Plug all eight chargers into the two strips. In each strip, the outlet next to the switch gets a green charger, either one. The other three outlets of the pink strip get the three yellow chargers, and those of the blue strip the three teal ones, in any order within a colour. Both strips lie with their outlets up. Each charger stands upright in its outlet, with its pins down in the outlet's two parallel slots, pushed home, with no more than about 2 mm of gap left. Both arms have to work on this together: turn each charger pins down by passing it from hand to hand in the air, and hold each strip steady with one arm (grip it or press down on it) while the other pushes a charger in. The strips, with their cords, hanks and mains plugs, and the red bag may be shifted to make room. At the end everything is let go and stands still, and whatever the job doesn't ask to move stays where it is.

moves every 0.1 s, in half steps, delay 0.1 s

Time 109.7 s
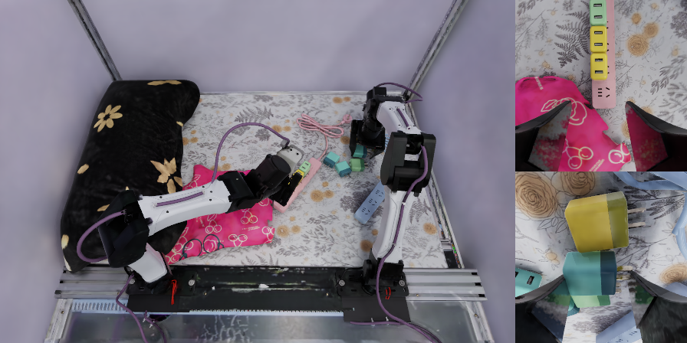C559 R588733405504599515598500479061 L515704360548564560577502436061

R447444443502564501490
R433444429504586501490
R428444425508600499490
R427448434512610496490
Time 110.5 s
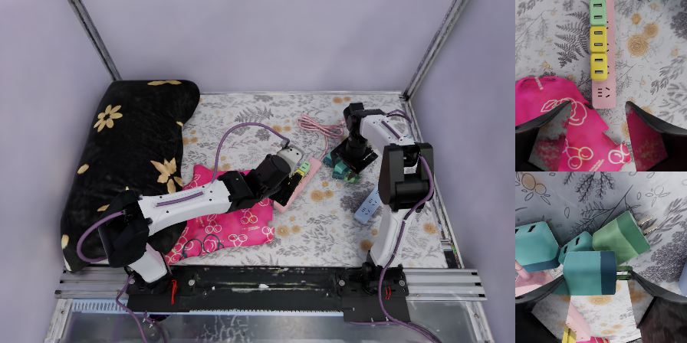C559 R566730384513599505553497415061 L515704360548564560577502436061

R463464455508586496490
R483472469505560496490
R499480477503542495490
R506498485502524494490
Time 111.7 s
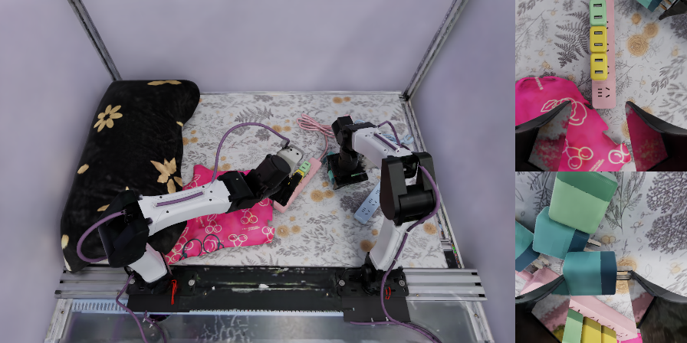C559 R561732378515599506519503402061 L515704360548564560577502436061

R507548493492504494518
R506548492492504494517
R505518496493502495500
R500500500500500500500
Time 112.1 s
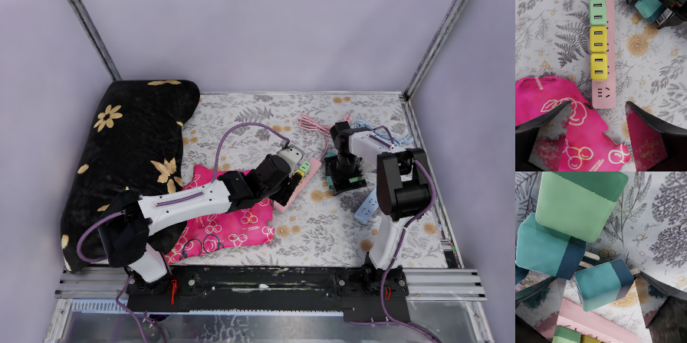C559 R561738378515599503519500402078 L515704360548564560577502436061

hold
R500498500
R500496500
R500494500
R500492500
R500492500
R500490500500500500509
R500490500500500500509
R501486498500500500507
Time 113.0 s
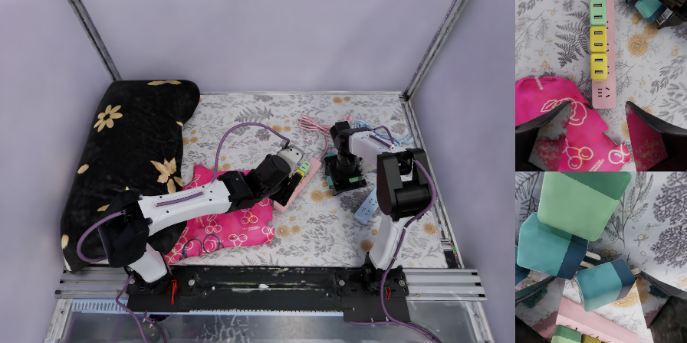C559 R561738379515599504519502402085 L515704360548564560577502436061

R502482494
R503474492
R503464492
R502446494
R501428496
R501408498
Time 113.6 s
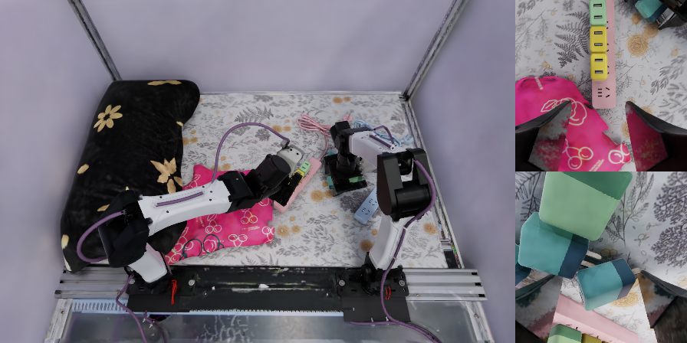C559 R561737378515599502519500402086 L515704360548564560577502436061

R500394503
R502402497
R503414492
R503438485
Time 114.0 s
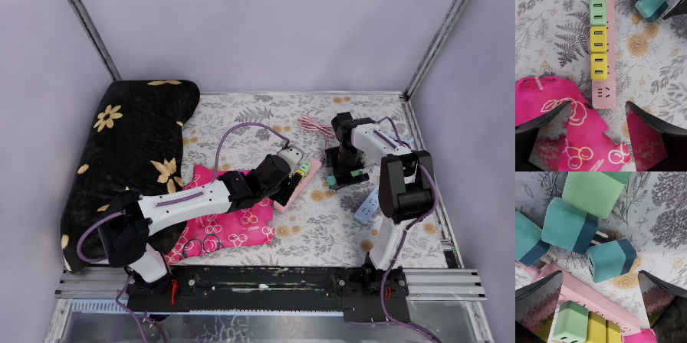C559 R560728380515599505519502402086 L515704360548564560577502436061

R504452488
R503456492
R502456497
R501456498
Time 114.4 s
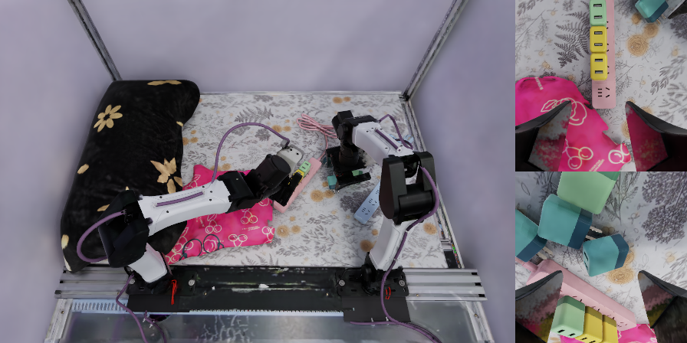C559 R561727378515599502519499402086 L515704360548564560577502436061

R501458498
R501462498
R501474496
R502490494
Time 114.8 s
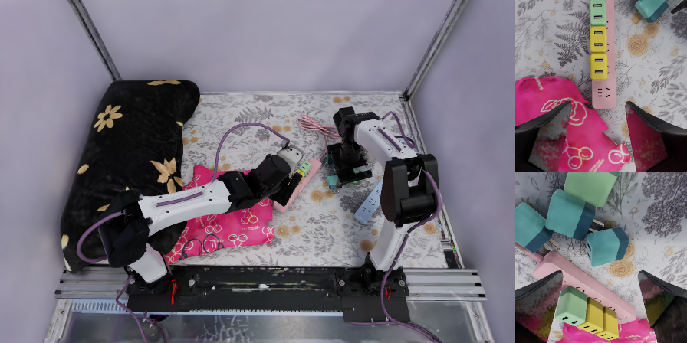C559 R561721379514599505519502402086 L515704360548564560577502436061

R501502496
R501506498
R502506501
R500506503
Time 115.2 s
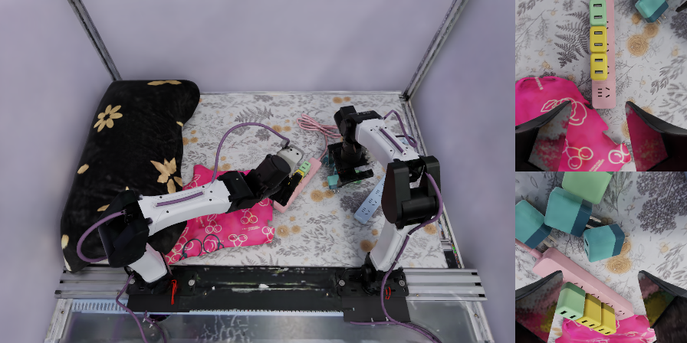C559 R561721378515599504519501402086 L515704360548564560577502436061

R500506503
R500506503
R500506503
R500506503
R500506503
R499506502
R499506502
R500504500
R500504500
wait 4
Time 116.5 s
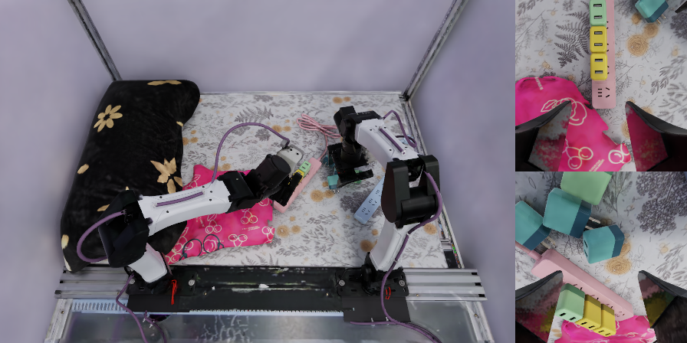C559 R561721378515599503519500402086 L515704360548564560577502436061

hold
R509498511500502500471
R517496521500502500471
R540490550503506500478
R564482576506508499500
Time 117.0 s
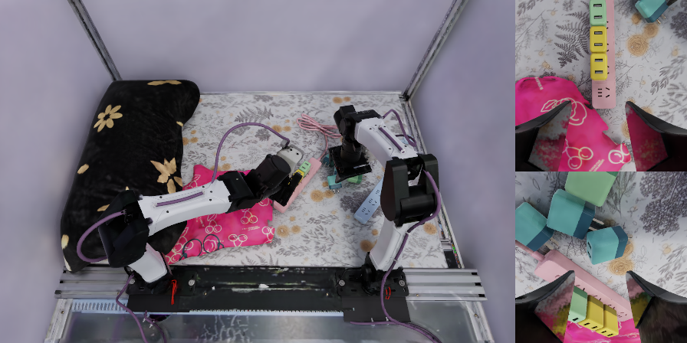C559 R562721381515599504518501402057 L515704360548564560577502436061

R588476601506512499500
R603474611506512499500
R607474612504512498500
R608474607501510498500
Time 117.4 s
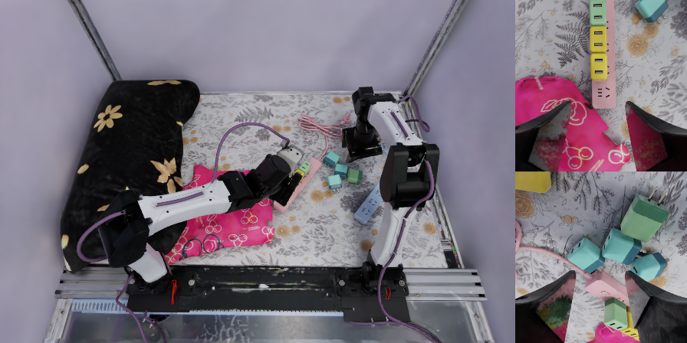C559 R577718402515598510508509401057 L515704360548564560577502436061

R592488589500508497500
R577502571497506498500
R550524530491502499500
R530534509490500500500
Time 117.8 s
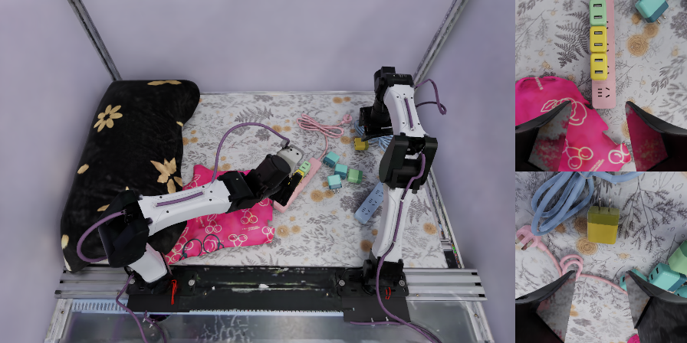C559 R590717419516598513502513401057 L515704360548564560577502436061

R514530490490498500500
R507518490
R506510492
R506510492
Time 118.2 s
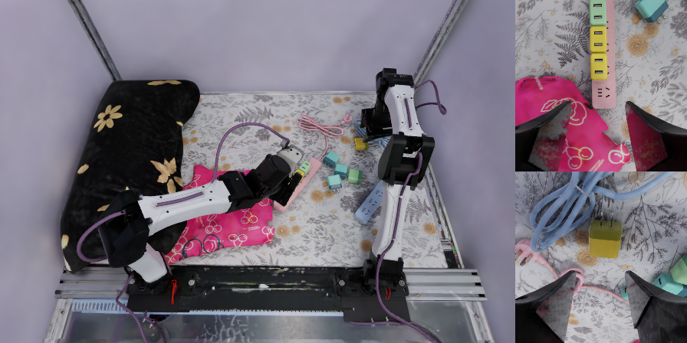C559 R591721418516598510503510401057 L515704360548564560577502436061

R506508492
R506510492
R506510492
R506510492
R505506493
R505502496
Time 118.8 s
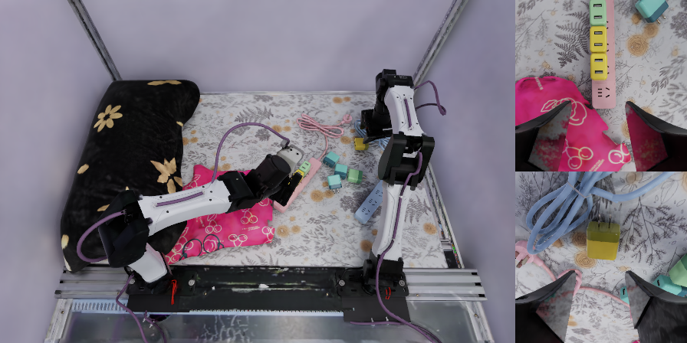C559 R592722417516598508503508400057 L515704360548564560577502436061

hold
hold
R500496500
R499494502
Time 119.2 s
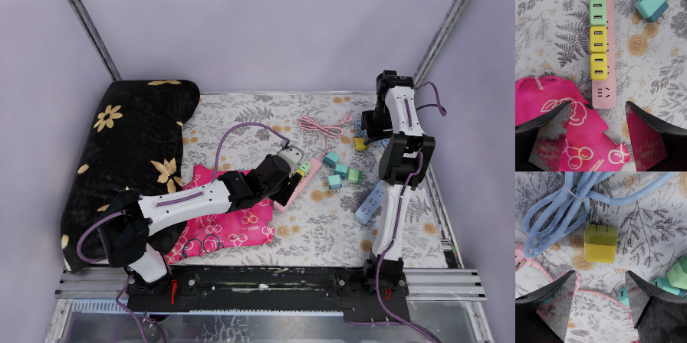C559 R592723417516598508503508400057 L515704360548564560577502436061

R500494500
R500494500
R500494500
R500494500
R500494500
R500496500
R500496500
R500496500
R500496500
R500496500
R500496500
R500496500
R500496500
R500502500501502498500
R502508501501504498500
R506522502501508498500
R510532507504510498500
R511544508506510499500
R515550510507510497500
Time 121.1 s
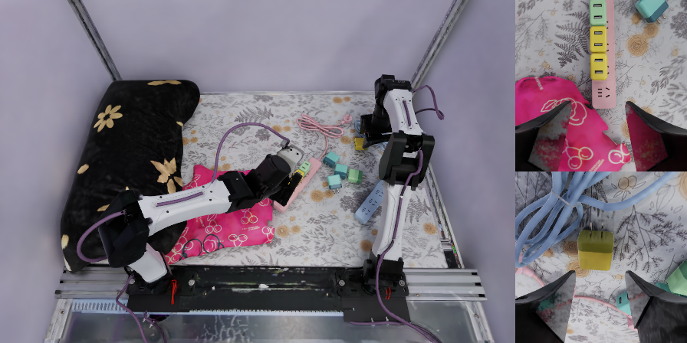C559 R592730415515599505501504400057 L515704360548564560577502436061

R514544515510508497500
R511534520510508497500
R508534513505506496500
R508526510504506498500
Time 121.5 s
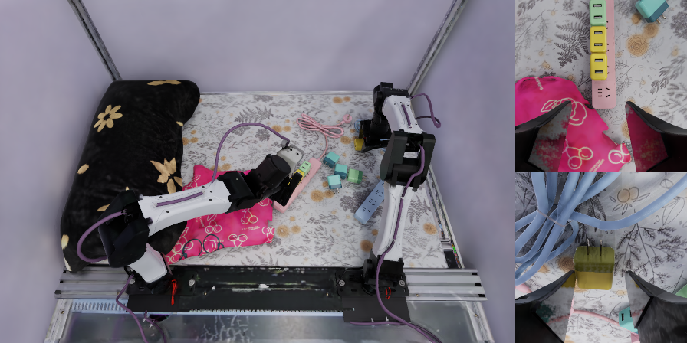C559 R593734416516598508500508400057 L515704360548564560577502436061

R506522509
R507516505
R507510505
R505510503
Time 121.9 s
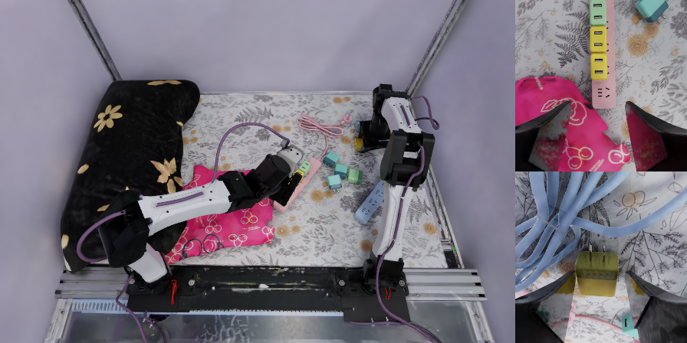C559 R593735417516598509499509400057 L515704360548564560577502436061

R504510501
R504510501
R504510498 L500496497508508503500
R504510498 L499494494516514509500
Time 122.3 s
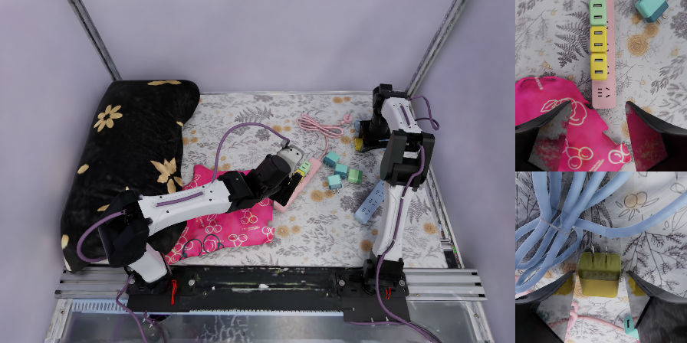C559 R593735418517598509498510401057 L515704360548564560577502436061

R502510497 L495488489529528518500
R501508498 L490482483539536528500
R498508499497498500460 L485472482550544533500
R498508499497498500460 L483456486558546533500
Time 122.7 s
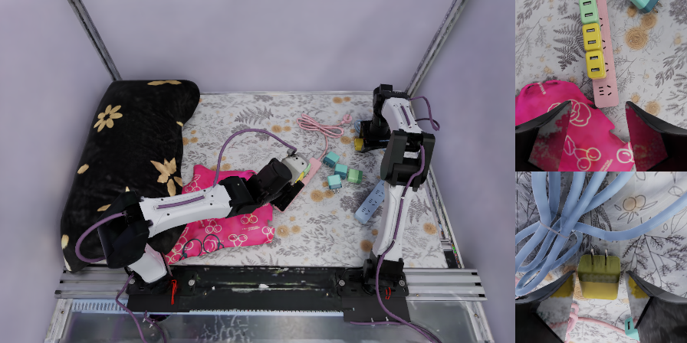C559 R594736418517598509497510401044 L515704357552561560562522424061

R498506499497498500460 L484452489564548535500
R498506499497498500460 L482454490566548534500
R498494499497498500460 L484456489569546538500
R498480499497498500460 L484458489569544538500
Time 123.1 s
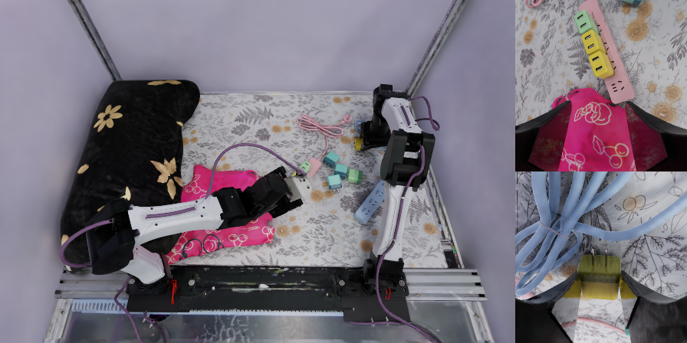C559 R594736418517598509497510401042 L514701354557555562539548421061

R496452499 L485454490571542538500
R493424500500494500490 L485452490571542538500
R469402485502478501490 L484452491572540536500
R445396467502460504490 L487450491572538536500
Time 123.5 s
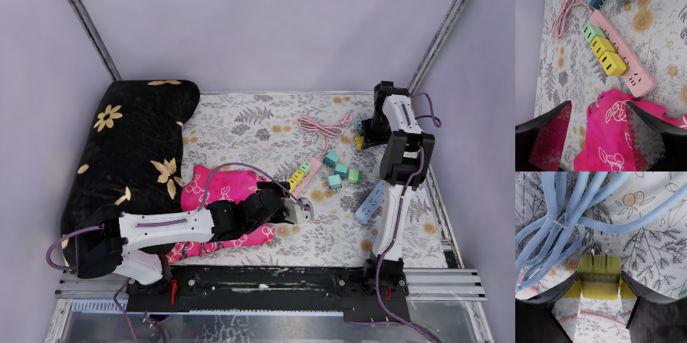C559 R594730418517598509498509400042 L512697350562547563511575434061

R407404435501434508490 L486450488574536537500
R370394417505412513490 L488450486574534537500
R341390406510396517490 L488452486575532536500
R334394413516388519490 L488452486574530534500
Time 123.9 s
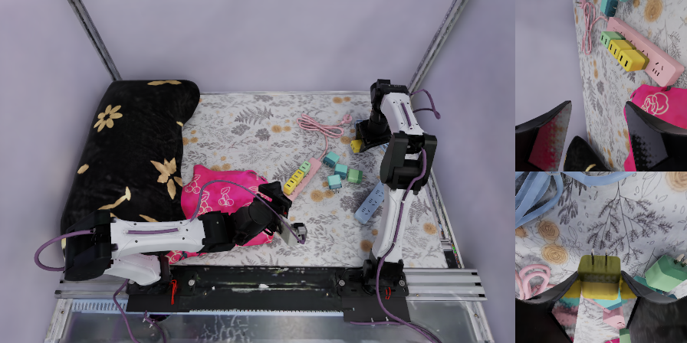C559 R582722406511599507529504404042 L511693347567538564485591462061

R335406414518386520490 L489456492564524528500
R341418413517386521490 L493460495553518522500
R344422413518386523490 L504468508535510512500
R344422408518386523490 L513480516524506507500
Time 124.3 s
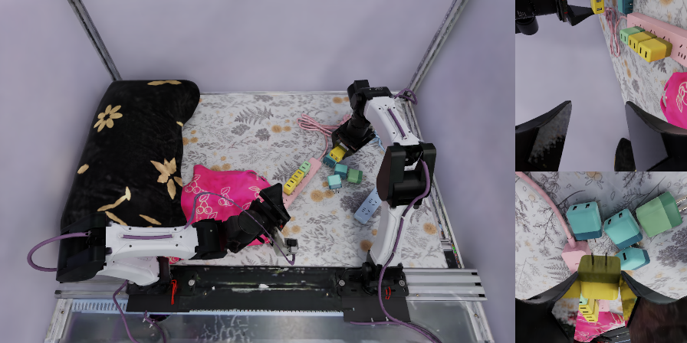C559 R559713392498599513572510432042 L511689346570531564469594488061

R344420406520386524490 L518492523513502502500
R345420401520386524490 L525502527509500501500
R353426400519392525490 L519500525
R366432399516398523490 L516488519
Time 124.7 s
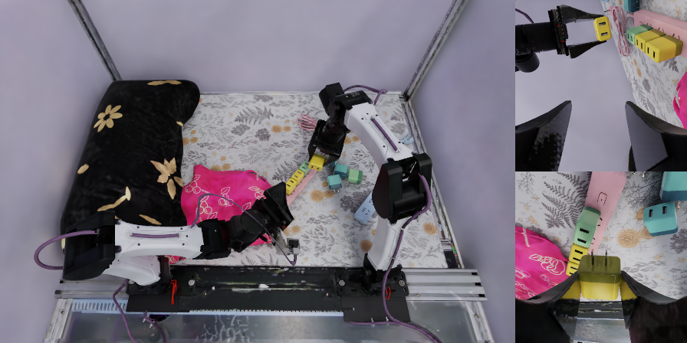C559 R535703378482597515597520485042 L513692349569531565465593493061

R396442415512420521490 L514476512503502492500
R422450433509438519490 L510472510503502492500
R452456457509460516490 L509474509503502492500
R471458475507476515490 L507478507502500494500
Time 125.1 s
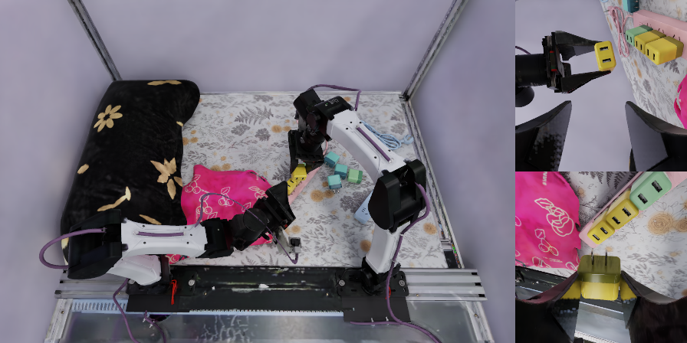C559 R525702370476596510597523510042 L514692349570530565466594493061

R478458482508484513490 L507480507502500494500
R479458485507488515490 L505482506
R478458487507490515490 L504488505
R478458487507490515490 L500496503
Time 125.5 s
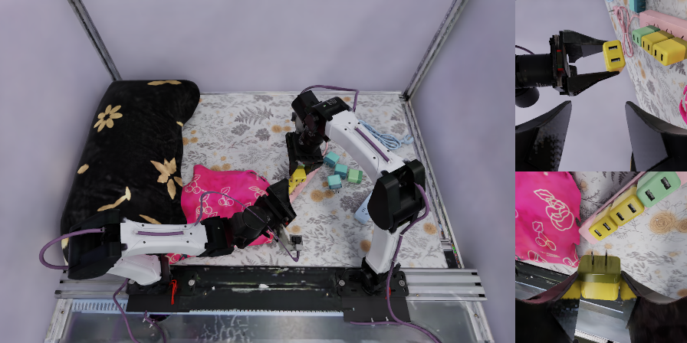C559 R525701369475596509596524513042 L515689350570528565468595494061

R480460491508492513490
R485468494508494510490
R491482499505496506490
R497498500
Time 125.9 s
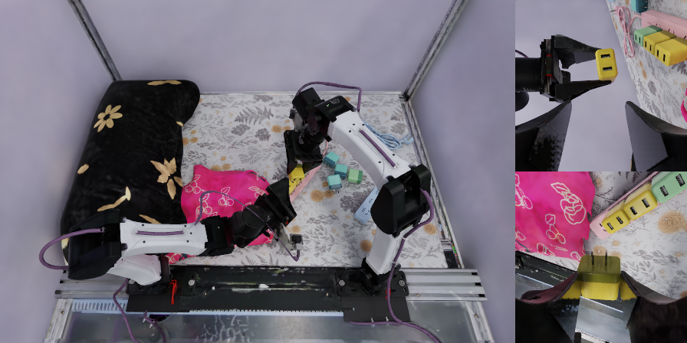C559 R523696367469594512594529518042 L515689350571528565468595494061

R498506503
R499508504
R499508504
R499508504
R499508504
R499508504
R499508504
R499508504
R499508504
R500506503
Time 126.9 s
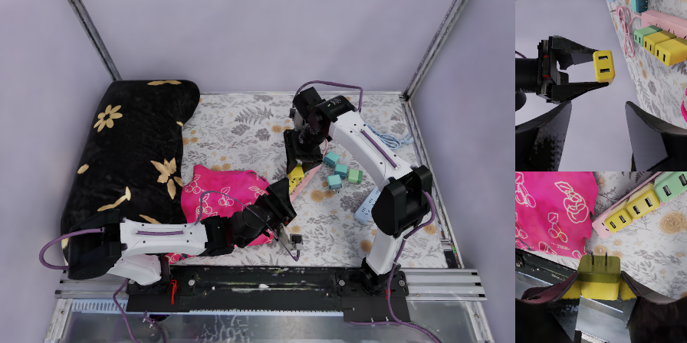C559 R522696367469594511594529518042 L515689350571528565468595494061

hold
hold
hold
hold
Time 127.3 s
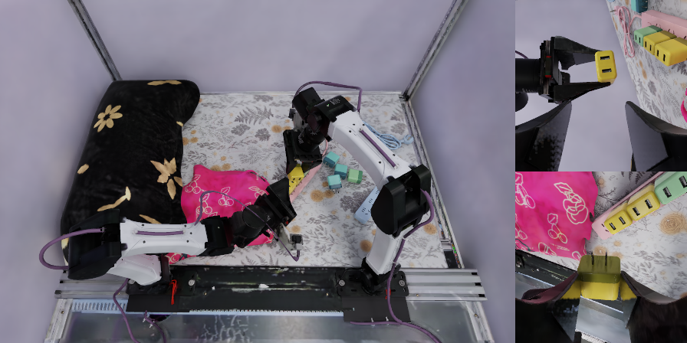C559 R522696367469594511594529518042 L515689350571528565468595494061

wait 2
L501506506500502500500
L501508508
L505518521501506496500
L508526530502512494500
L510530531501514491500
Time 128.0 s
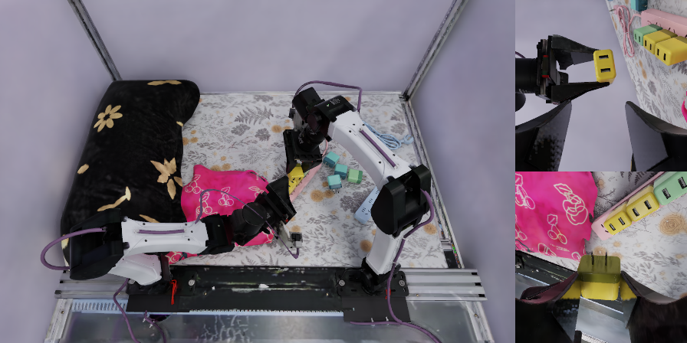C559 R522696368469594511594529518042 L515690353571527565469595494061

L507534525503516492500
L509528509502514494500
L508518499502512494500
L510510497501510496500
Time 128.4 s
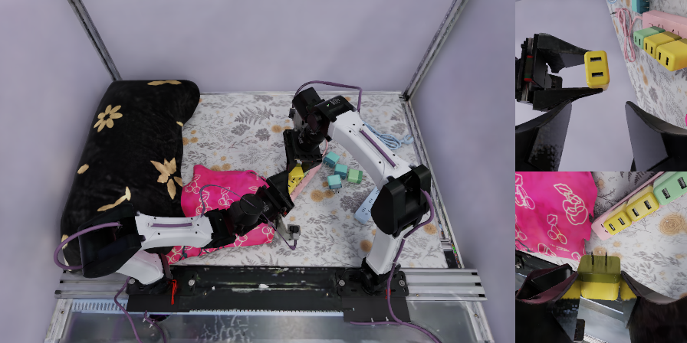C559 R522696368469594511594529518042 L517693358575524562472596496061

L510512500500506497500
L521520512
L534520521
L545512529
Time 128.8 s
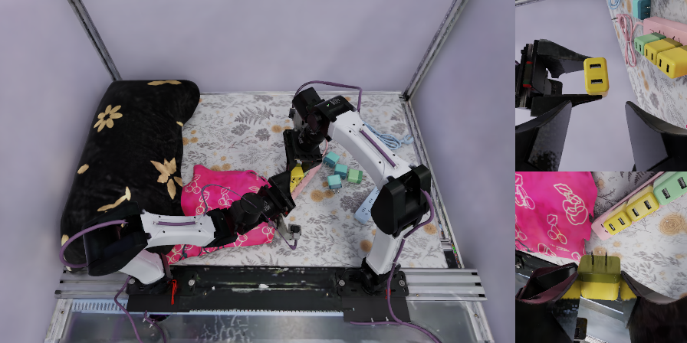C559 R523696368469594512594528518042 L519696359575526560470595496061

R501500496 L552498534503502495500
R500500493 L541490531503502492481
R500500493 L532490525503502492481
R500500493 L518490513502502494487
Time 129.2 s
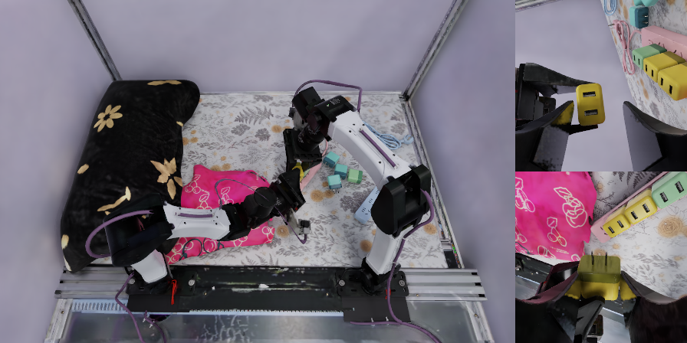C559 R522696368469594513594528518042 L525697364576527560470595496043

R500500493 L510490507502502494500
R500500493 L505490503
R500500493 L502490504
R499500494 L502490504
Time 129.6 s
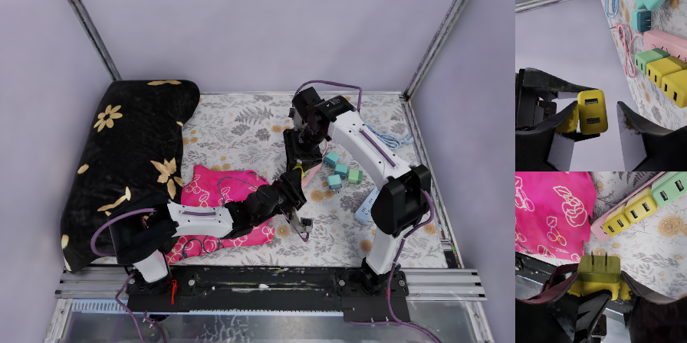C559 R523696368469594512594528518042 L527697364576526559470595496043

R501500496 L502490504
L501490506
L501492506
L499492504502498497460
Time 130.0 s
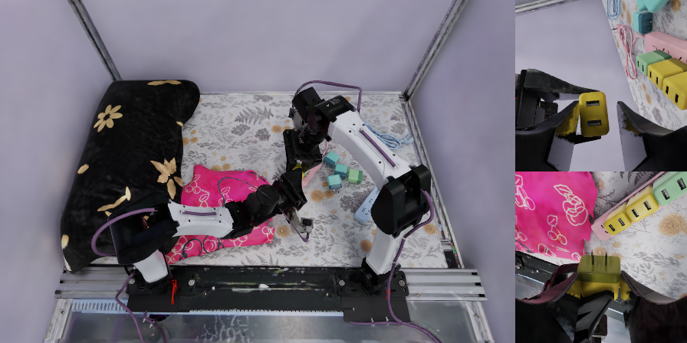C559 R522696368469594512594529518042 L527697364577525558471596496043

L499494504501498498460
L498498503500498500470
L496502502500496500474
L496502502500496500474
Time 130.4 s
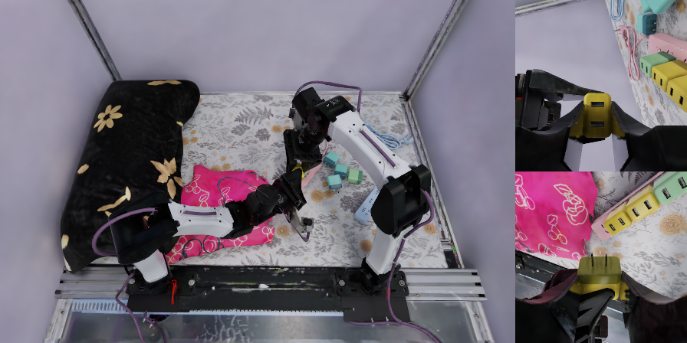C559 R522696368469594511594529518041 L528696364578524558472596497026

L496502502500496500474
L496502502
L496502502
L496502502
L496502502
L496502502
L496502502
L496500502
L496500502
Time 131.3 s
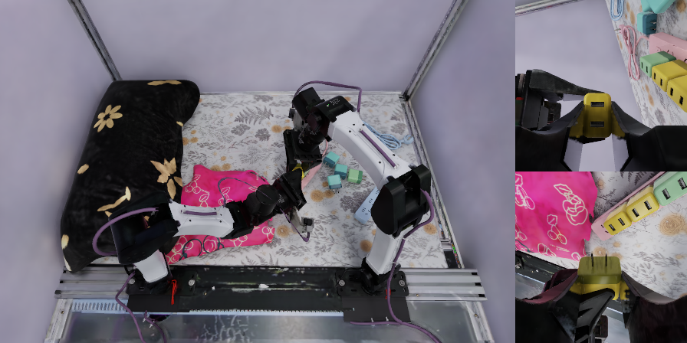C559 R522696368469594512594529519041 L528696364577524559472596498026

L496500502
L496500502
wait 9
R500498500500502500520
R500498500500502500520
R500498500500500500519
L506502495499506502490
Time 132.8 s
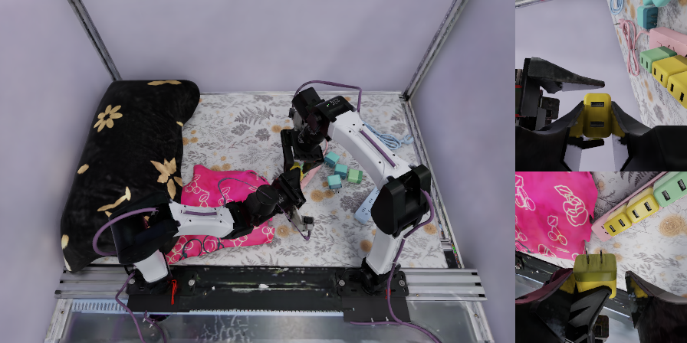C559 R522696368469594512594529518059 L526696365575523562473596496026

L509502491499510502490
L509502491499510502490
L509502491499510502490
R506486495 L509502491499508502490
R511472495 L507502493499508502490
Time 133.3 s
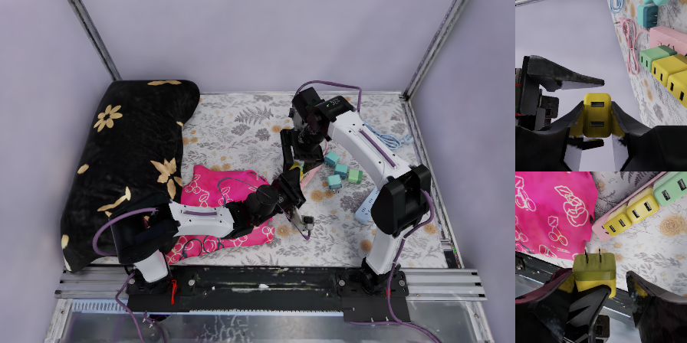C559 R523696368469594511594529518059 L527696365576524561473596496026

R517444493 L505500496
R525418493
R530430506504500498500 L497502498491496496490
R537456521505500496500 L496504495481492489490
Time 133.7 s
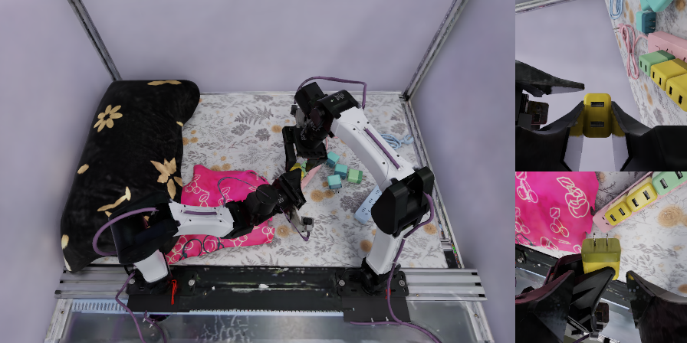C559 R525687366469594512594529519059 L527697365577525559472596496026

R547518552506502487500 L492508490460482477490
R547562589513502482500 L493506483444476465490
R552598624519504477460 L492504477428468452490
R555626648523504470460 L492504473420462444490
